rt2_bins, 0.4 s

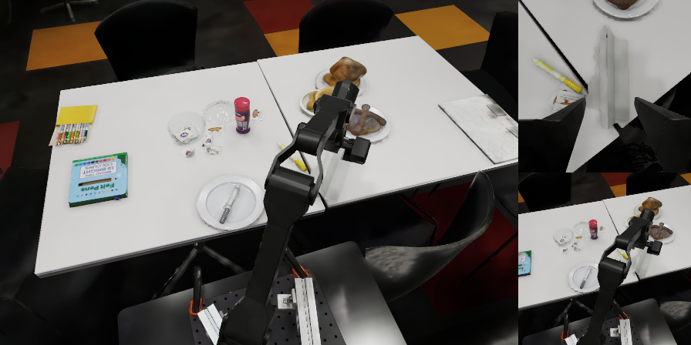R 459 -288 122, 34 -19 -92, -50 -87 0, 60. Camera -200 0 851, 64 -9 -76, -14 -99 0

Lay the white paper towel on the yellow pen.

1 128 128 128 128 128 128 77
